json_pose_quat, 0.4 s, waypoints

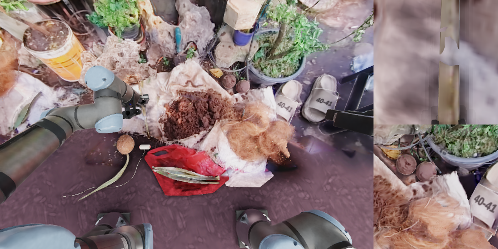R 370 -366 434, 50 0 -86, -2 -100 -1, 88. L 558 197 43, 12 -13 -98, -21 97 -15, 18. Camera 273 -17 735, 25 -1 -97, -2 -100 0
{"right": {"position": [0.370, -0.366, 0.434], "rotation": [0.001, -0.965, 0.013, -0.262], "gripper": 0.088}, "left": {"position": [0.558, 0.197, 0.043], "rotation": [0.053, -0.109, 0.990, -0.071], "gripper": 0.018}}

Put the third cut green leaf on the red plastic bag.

{"left": {"position": [0.460, 0.159, 0.119], "rotation": [0.053, -0.174, 0.981, -0.061], "gripper": 0.017}}
